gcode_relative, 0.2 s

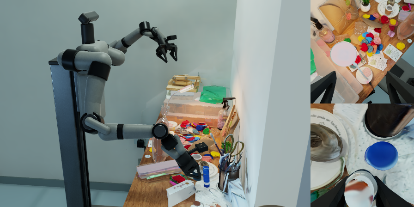R 513 -320 60, 56 21 -80, 36 -93 0, 34. L 368 290 414, 44 -52 -73, -77 -64 0, 67. Camera 452 -1473 794, -9 93 -34, 100 10 0

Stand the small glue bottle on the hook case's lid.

T1 G91 G1 X-4.2 Y7.0 Z3.5 A0.2 B0.1 C0.3 S28.7
T2 G91 G1 X0.0 Y0.0 Z0.0 A0.0 B0.0 C0.0 S66.8
